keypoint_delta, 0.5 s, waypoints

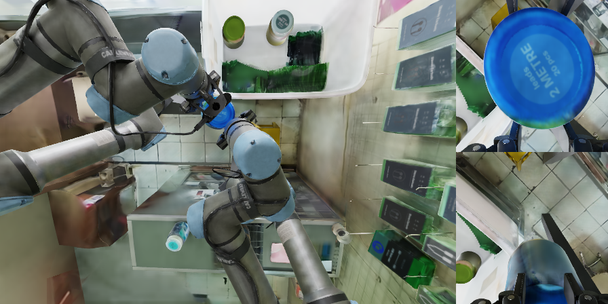R -20 597 -32, -17 98 9, -70 -5 -71, 41. L -105 595 51, 0 99 -14, -70 -10 -70, 40. Camera 1257, -5 98 -20, 100 6 0

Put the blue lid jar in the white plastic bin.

R525560639525500492504501543 L590563670475499526496499477
